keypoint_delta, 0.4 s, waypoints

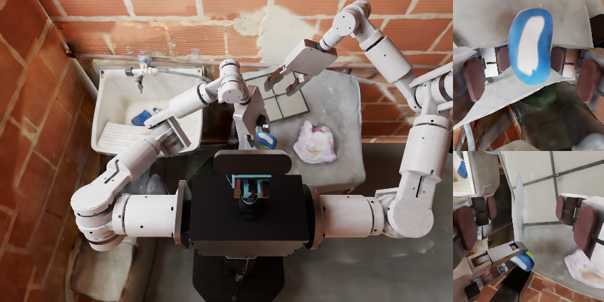R 217 958 810, -41 91 9, 91 40 6, 101. L 151 1072 625, 34 94 -3, -43 13 -89, 62. Camera 1152, -1 88 47, 100 1 0

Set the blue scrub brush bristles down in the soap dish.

R500500500 L426504530520494499454516507
